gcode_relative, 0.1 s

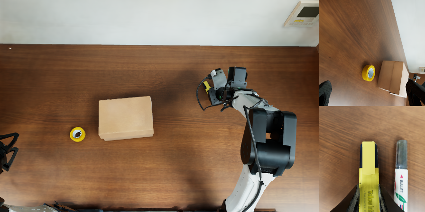R 493 -259 22, 53 20 -83, 36 -93 1, 22. L 235 446 124, 79 -36 -49, 34 -41 85, 85. Camera 44 -31 835, 43 0 -90, 1 -100 1

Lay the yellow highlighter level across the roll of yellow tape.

T1 G91 G1 X-0.3 Y2.5 Z11.1 A0.0 B0.0 C0.0 S13.2
T2 G91 G1 X0.0 Y0.0 Z0.0 A0.0 B0.0 C0.0 S85.4
